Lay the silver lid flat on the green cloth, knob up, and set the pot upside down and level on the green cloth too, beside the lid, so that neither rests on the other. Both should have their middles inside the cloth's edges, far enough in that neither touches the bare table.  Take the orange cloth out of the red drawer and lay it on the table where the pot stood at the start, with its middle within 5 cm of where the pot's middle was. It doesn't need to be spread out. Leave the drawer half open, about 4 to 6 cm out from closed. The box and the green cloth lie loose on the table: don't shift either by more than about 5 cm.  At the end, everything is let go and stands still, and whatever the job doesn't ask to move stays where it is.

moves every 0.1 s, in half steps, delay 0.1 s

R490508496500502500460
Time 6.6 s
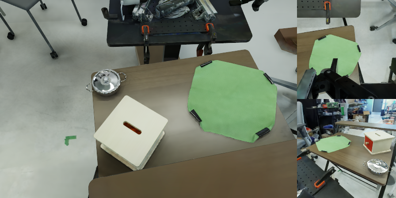C563 R580555391513599499599487507089e525482503

R477514491500504500460
R455530483501510501460
R434542473500514503460
R420550464500518503469
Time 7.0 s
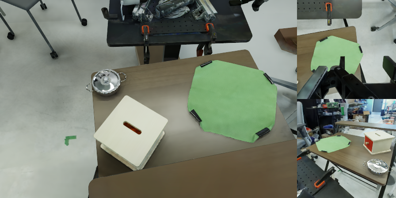C563 R577557390513599500599487505062e525482503

R436540470497514503478
R436540470497512503487
R434542470497512503500
R425548467497514503500
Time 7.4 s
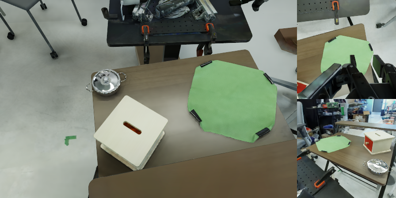C563 R568564387512599500599488496036e526481501

R439538473497512503500
R436540473497512503500
R434542470497512503500
R424548466499514504500
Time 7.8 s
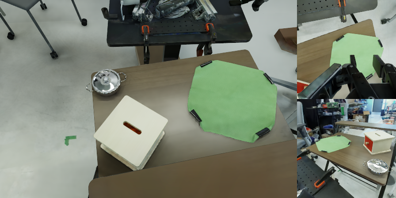C563 R559570383512599499599488488036e526481499

R438538472499510504500
R435540471499510504500
R432542469499510504500
R421548466499514504500
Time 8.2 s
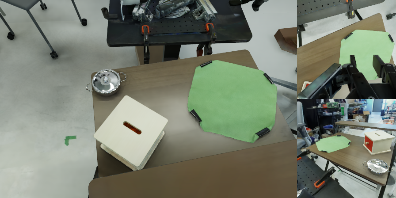C563 R550576380510599499598490481036e527480495

R438538472497510503500
R435540471497510503500
R434542470499512504500
R422548467499514504500
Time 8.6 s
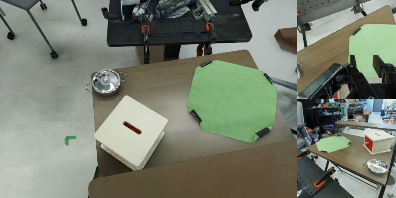C563 R540582376510600499596491474036e526480491

R436538473499510504500
R435542471499510504500
R432542469499512504500
R422548464499514504500
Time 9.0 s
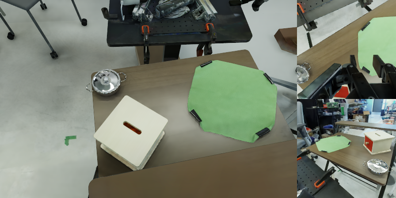C563 R531588373509600499594492468036e526479485

R438536472499512504500
R435538469499512504500
R431540464499512504500
R421544460499514504500
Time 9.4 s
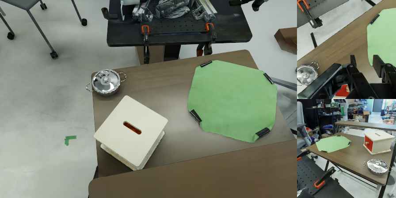C563 R522595370508600499592492461036e525479479

R435534466499512504500
R434538464500512506500
R431540462500514506500
R422544459500516506500
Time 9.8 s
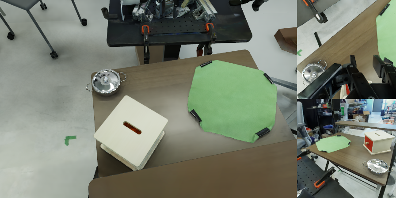C563 R513601366507600499589493455036e523480472

R436534464500514506500
R432538463501514504500
R429540460500516506500
R421546457500518506500
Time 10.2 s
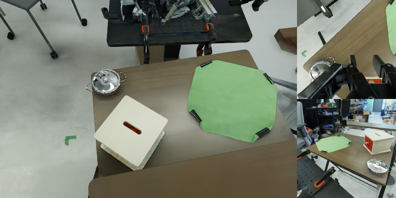C563 R504607363506600499586495449036e521481464

R435536466500514506500
R431540464500514506500
R428540462500516506500
R420546459500518506500
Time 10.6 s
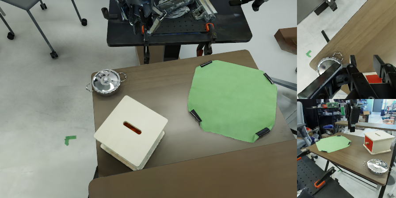C563 R495613359505600499582496443036e518484457

R434536464500514506500
R431540464500514506500
R428542462500516506500
R420546459500518506500
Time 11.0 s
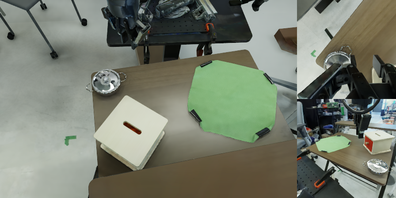C563 R485619356503600500578497438036e515487449

R434536464499514504500
R432542463500516503500
R432546460500516503500
R427552457500518503500
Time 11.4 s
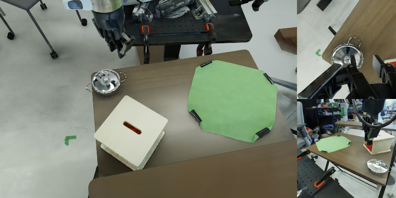C563 R476625353502600501574499432036e512491442

R441540463497516503500
R453548467497512503500
R466550472497510500500
R475552474497510500500
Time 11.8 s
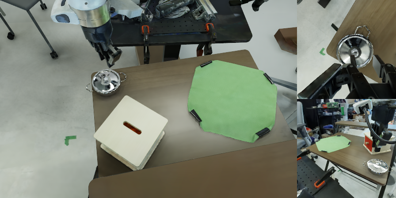C563 R468632350501600502570501428036e509497435

R477548477497508500500
R479540479496508501500
R480532480496506501500
R485520482497506500500
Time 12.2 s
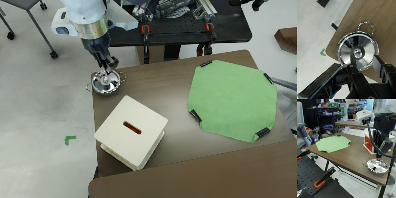C563 R465640349500600502568501427036e507501430

R489516483497506500500
R492514486
R493516487
R493518487
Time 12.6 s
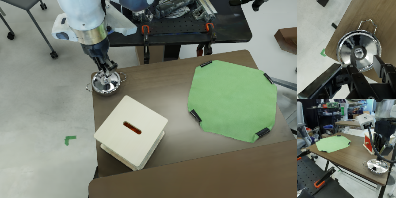C563 R465643348500600502567501426036e506503428

R493516487
R493510487
R496504487
R496500487
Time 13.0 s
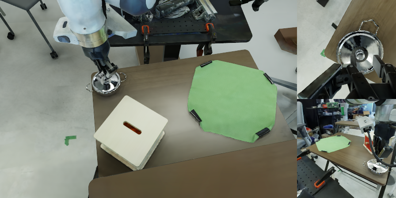C563 R464645348500600502567502426036e506504427

R496498487
R496498490
R497500494
hold
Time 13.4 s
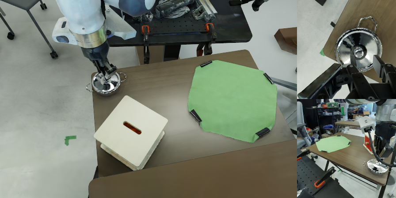C563 R464645347500600501566501425036e505505427

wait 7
R499506501
R499510501
R499514501
R497518503
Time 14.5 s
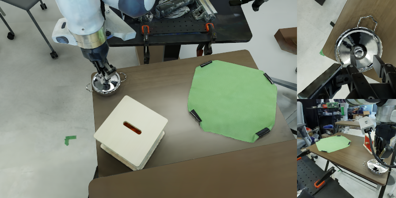C563 R464646347500600501566500425036e505505426

R497520503
R497518503
R499518501
R499518501
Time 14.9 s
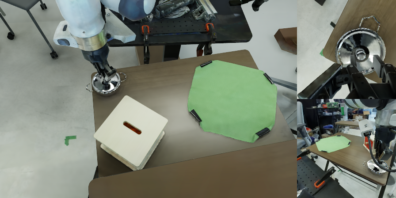C563 R463648347500600501565500424036e504506425

R500514500
R499516499
R499516499
R499518499
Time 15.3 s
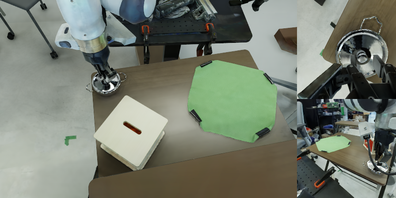C563 R463651347500600501565500424036e504508425

R499520499
R499520499
R497522497
R497520497
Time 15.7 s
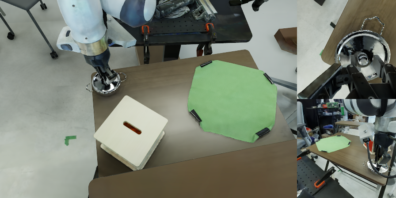C563 R463653347500600501565500424036e504509423

R497520497
R499522499
R499528501
R500500500500500500500
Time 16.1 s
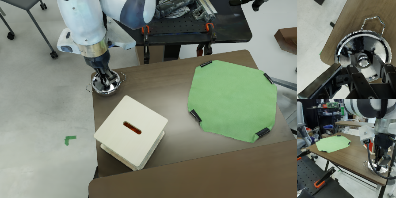C563 R463654347500600500565500424036e503510423

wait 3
R500498500
R500498500
R501498501500500500464
R500498503500500500464
R500498503500498500468
R501500504501498501477
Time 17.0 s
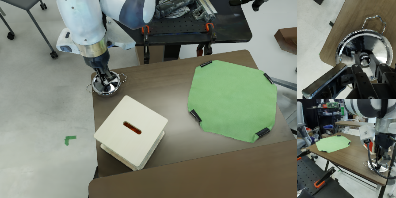C563 R463654346500600500564500423020e503510423

R501500504501498501482
R501500504501498501482
R501500504501498501482
R501500504
R500500506
R500500506
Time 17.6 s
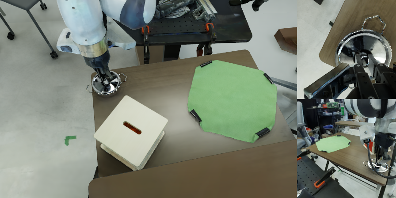C563 R463654346500600500565500424018e503510423

R500500506
R499500504
R499500504
R499500504
R499500504
R499500504
R499500504
R499500504
R499500504
R500500503
R500490503
R500478503
R520454503
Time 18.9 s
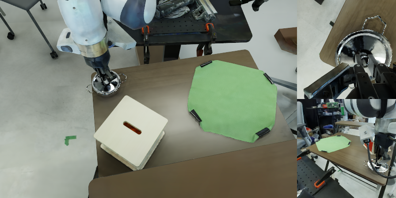C563 R463654347500600500565500424018e504509423

R542430500
R572434496
R595444496
R605462500
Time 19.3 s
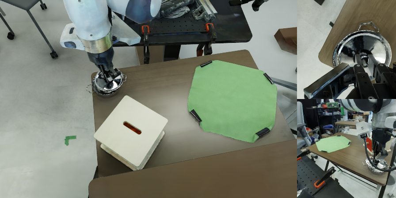C563 R468649347499600500567500425018e507506425

R578474502
R574480500
R574480497499506499490
R583480493497506500490
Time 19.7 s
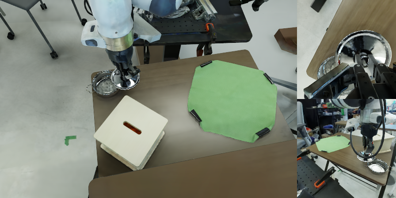C563 R482648348500600502567501426018e512503427

R568480489496506501490
R574480486496506501490
R579480486496506501490
R591480486494506500490
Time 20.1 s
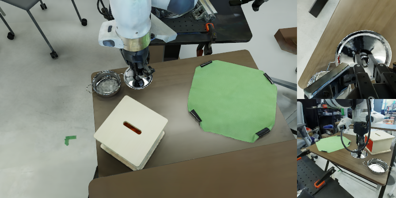C563 R492648348501600503567502426018e517502427

R572480485494506500490
R575480485494506500490
R579482486494506500490
R589482485493506501490
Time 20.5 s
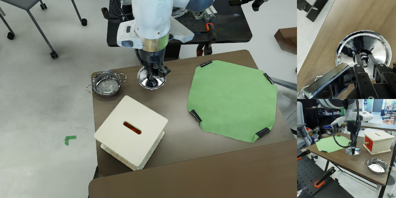C563 R504648348501600503567502426018e521501428

R572482485493506501490
R578482485494506500490
R582480486494506500490
R592480485494506500490
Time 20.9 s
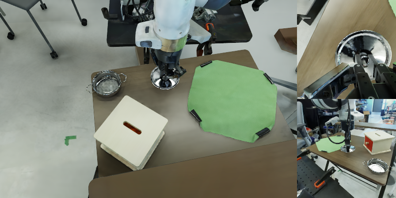C563 R515648348500600503567502426018e525500428

R574480483494506500490
R578482485494506500490
R581482485494506500490
R592482485494506500490
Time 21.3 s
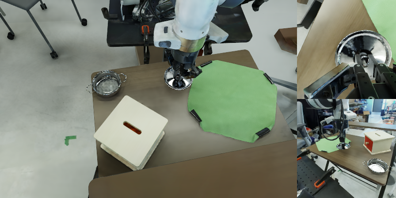C563 R527648348500600503568502426018e529500428

R575484485494506500490
R579484483496506499490
R584484482496506499490
R593484481496506499490
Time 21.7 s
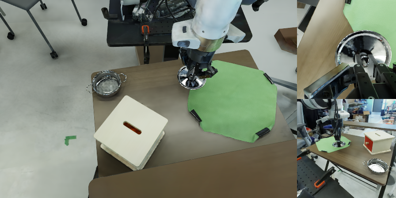C563 R538648349500600503568502426018e534500429

R575486479496506499490
R581486476496506499490
R585488475496506499490
R596490475496506499490
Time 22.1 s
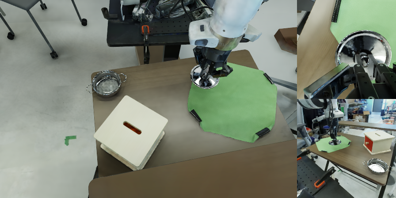C563 R549648349500600502568502426018e538500430

R579492475497506500490
R585496475
R588498475
R599500475
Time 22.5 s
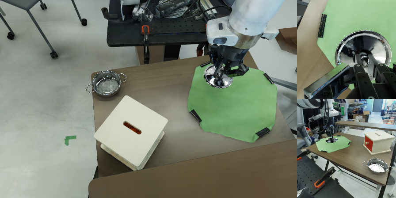C563 R560647349500600501568500427018e542500430

R581500476
R585500478
R588498478
R599498478
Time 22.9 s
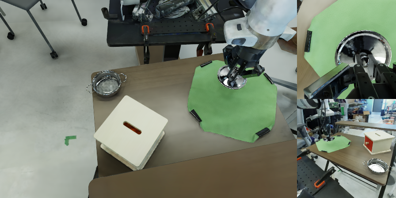C563 R572647349500600500568500427018e546502430

R581498479
R576514480
R567526479501504499490
R561534479
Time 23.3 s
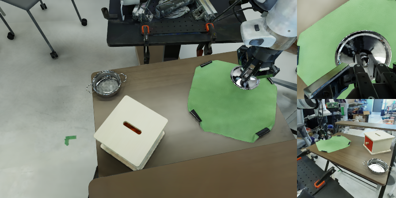C563 R582648349500600500568500427018e550504429

R554530478
R541532476500506500490
R533530476499508499490
R526528477499508499490
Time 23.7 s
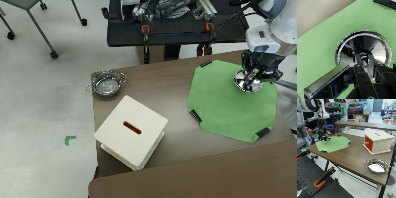C563 R587653349500600502569501427018e553508427

R524524476499506499490
R523520475497506497490
R524518473494506497490
R524514473494506497490
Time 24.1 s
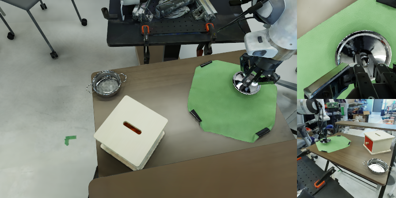C563 R587657349499600503568503427018e554510425

R524514476496506496490
R524512476497506497490
R524508476497506497490
R524504476496506496490
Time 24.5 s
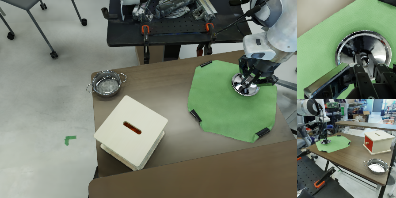C563 R587659349499600502569502427018e555512424

R524502476496506496490
R524500476496506496490
R523498477496506496490
R523498477497506497490
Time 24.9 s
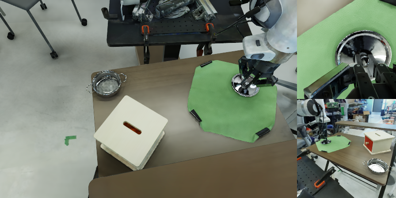C563 R587660349499600502568502427018e555512424

R521500482497506497490
R514502486
R507502493
hold
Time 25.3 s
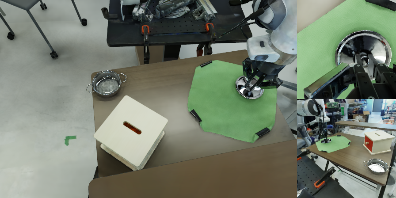C563 R590659346500600501567500425018e555513423

hold
hold
hold
hold
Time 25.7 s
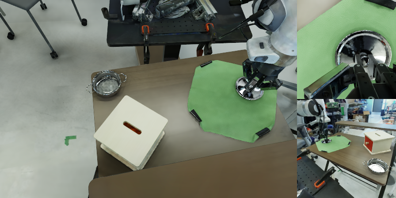C563 R590660346501600501566500425018e555514423

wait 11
R497498503500500500520
R497498503500500500520
R497498503500500500519
R497498503500500500511
